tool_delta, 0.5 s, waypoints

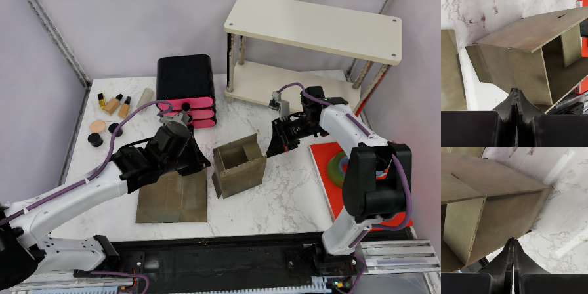R 135 733 409, -73 68 7, 60 59 54, 0. L -55 671 343, 47 68 56, 83 -56 -2, 0. Camera 858, -2 86 51, 100 2 0

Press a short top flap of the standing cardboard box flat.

R506478505500503501500 L495529531499499499500
